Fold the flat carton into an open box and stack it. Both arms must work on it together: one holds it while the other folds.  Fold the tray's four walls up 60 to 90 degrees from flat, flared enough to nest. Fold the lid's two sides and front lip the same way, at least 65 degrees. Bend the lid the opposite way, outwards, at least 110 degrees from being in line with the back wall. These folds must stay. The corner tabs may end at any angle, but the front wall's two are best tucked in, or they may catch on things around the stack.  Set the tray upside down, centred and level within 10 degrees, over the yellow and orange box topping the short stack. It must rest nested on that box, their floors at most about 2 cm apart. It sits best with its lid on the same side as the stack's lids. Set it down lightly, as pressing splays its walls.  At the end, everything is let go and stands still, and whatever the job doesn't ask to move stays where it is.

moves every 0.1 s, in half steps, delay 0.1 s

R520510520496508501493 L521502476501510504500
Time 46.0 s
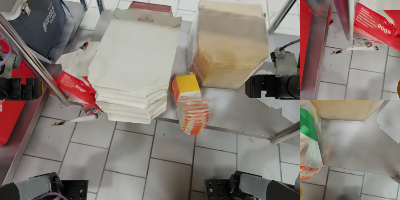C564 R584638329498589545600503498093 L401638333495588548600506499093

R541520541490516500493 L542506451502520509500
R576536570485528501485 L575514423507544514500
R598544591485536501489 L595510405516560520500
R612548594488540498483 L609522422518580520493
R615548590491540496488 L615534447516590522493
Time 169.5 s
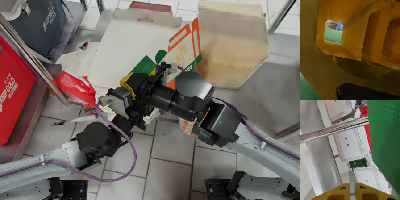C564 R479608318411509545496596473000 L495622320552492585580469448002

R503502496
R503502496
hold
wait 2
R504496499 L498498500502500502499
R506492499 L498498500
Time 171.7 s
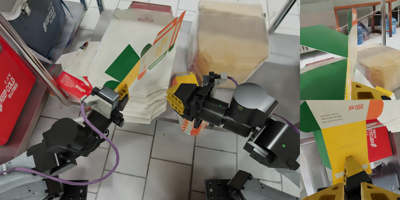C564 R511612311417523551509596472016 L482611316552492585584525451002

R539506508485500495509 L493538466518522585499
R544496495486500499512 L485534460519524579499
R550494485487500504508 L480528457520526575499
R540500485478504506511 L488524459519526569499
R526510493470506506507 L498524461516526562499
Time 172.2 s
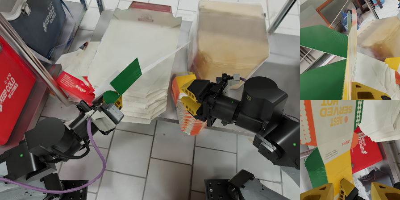C564 R520616313421531553510592462034 L480614309563506577557564449002

R514520503462508507510 L505526462515526560499
R513522509458510508507 L508528461513526558499
R515516509457510510510 L507524456513528556499
R516514509455510511507 L507524456514530554499
R509508506467506510500 L506530469508522542499
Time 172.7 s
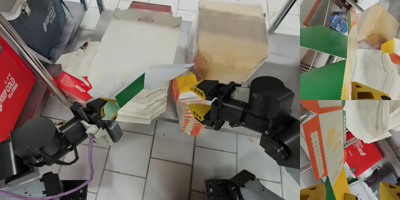C564 R525621314425541552503581441050 L479614301571516569528583452002

R500498500480500508500 L505534483502514529499
R495492497489498506500 L508534491498508520499
R494488501493496505500 L507528495495504513499
R493486503497498505500 L507522497496502509499
R493484503499496506500 L509520498495502507499
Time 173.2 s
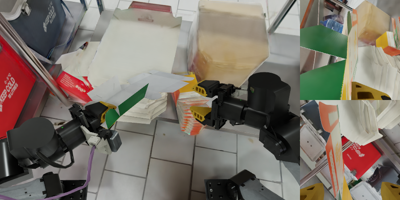C564 R526623314425544549502575434050 L479617299572522566517587453002

R495486503 L507516497497502505499
R497490504 L504508499
R497494504 L500502498
R500498502
hold
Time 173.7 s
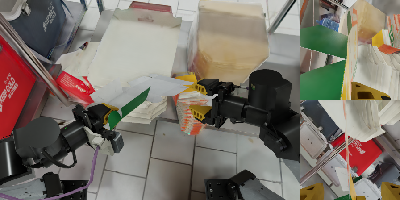C564 R525622314423544547501574433050 L479619299572525565514586452002

R502496502
hold
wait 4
R484504511498502498500 L504498499496500497499
R469510522497502495500 L507498497495500497499
R457518532495502495496 L511496496493500495499
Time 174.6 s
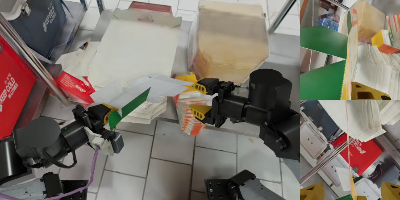C564 R524621314423543546502574433050 L480619299572525564514586451002

R453524542495506493500 L511496496491500492499
R471518533497508493460 L507498497491500494499
R487508524501508496460 L504498501493500495499
R502490513506508499479
R502490509506506501500
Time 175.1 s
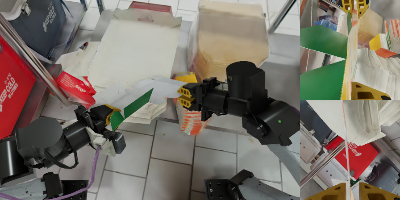C564 R517626319424548543505570429005 L481618298574525563515584448002

R503494507504506499500
R503496507504506499500
R501496504504506499500
R500506492496496499500 L500498492510506512499
R498516477486488497500 L497498483519512526499
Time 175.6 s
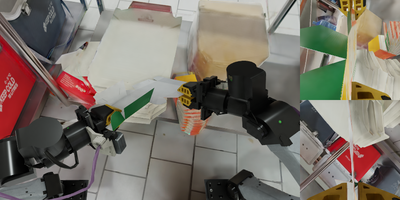C564 R517625320425548546503571430005 L481618298574526562516584447002

R496524467480482496500 L497500475529518538499
R493534456475476495500 L495506473536520546499
R492546449471472490500 L493514472537522550499
R490554447468470487500 L493520474538520553499
R491552445470470488500 L491520476540520553499
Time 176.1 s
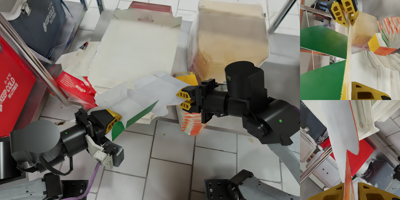C564 R516628315423553535511565425005 L481617292576531557492592462002

R491550443470470488500 L491520474542522553499
R491550443470470486500 L491520474540524553499
R489552443471470484500 L489522471541526551499
R489552443471470484500 L490524469541528551499
R489550443473470484500 L492524468541530551499
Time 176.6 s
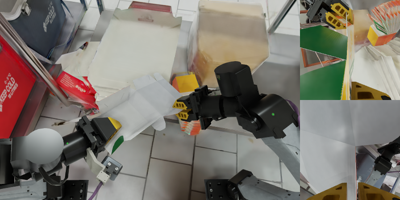C564 R514634309423561517525554420006 L480619287575538554464592485002

R495538454478476487500 L495520476531522539499
R498526467484482491500 L495516487521514527499
R501518476487488495500 L495514493513508517499
R502514478489490496500 L495512497510506512499
R502514480488492498500 L496512497506504511499
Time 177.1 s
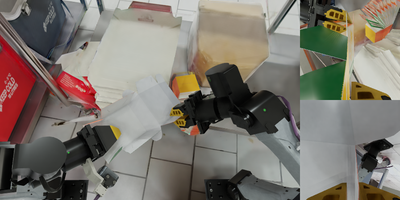C564 R513637306425565509533549419006 L479621284575542552452588499002

R502514480488492498500 L496512497506504509499
R502512482490492498500 L496510499504502509499
R501510486492494498500 L496508501503500505499
R502508490494496499500 L498504502
R501504494
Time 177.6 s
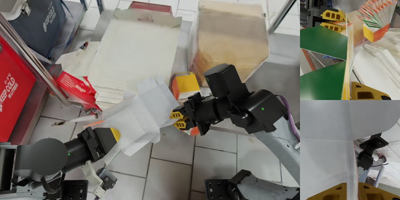C564 R513638304425566504536546419006 L478622284574544550448585502002

R501504496
hold
hold
hold
hold
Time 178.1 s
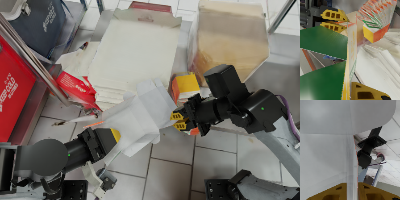C564 R513638303425566503536545419006 L478622283574544550448585502002

hold
hold
hold
hold
hold
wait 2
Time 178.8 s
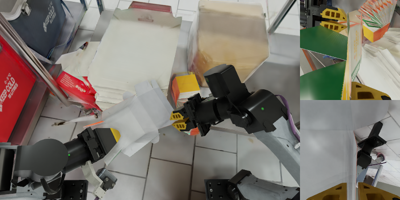C564 R513638303425566503537545419006 L478622284574544551448585502002

hold
hold
hold
hold
hold
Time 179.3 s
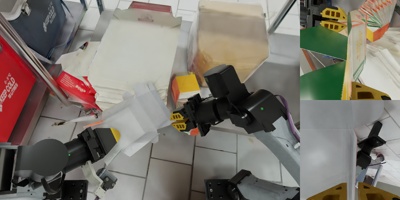C564 R513639303425566503537545418006 L478622284574544551448585502002

hold
hold
R500498502500500500531
R500498502500500500531
R500498502500500500517
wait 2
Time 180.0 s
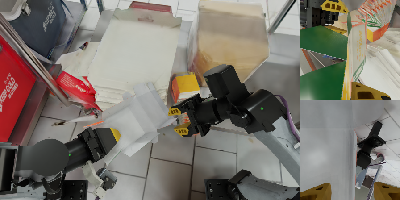C564 R513639303425566503537545418036 L478622284574544551448585502002

hold
R517480495502502500500 L497498495502502500499
R537462489504504501500 L495498493504504501499
R553444480507506504500 L492496490505506503499
R563432472509504504500 L488496489507506504499
R534426452512488511500 L507506485520504510499
R500422439511472515500 L526518483533502519499
